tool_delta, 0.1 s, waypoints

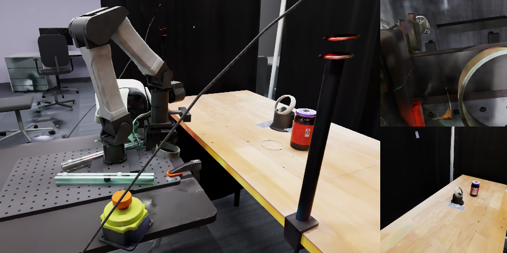R -151 388 807, -5 100 -1, 24 0 -97, 39. Camera 398, 0 37 93, 100 0 0

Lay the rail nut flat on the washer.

R504501502499500500463
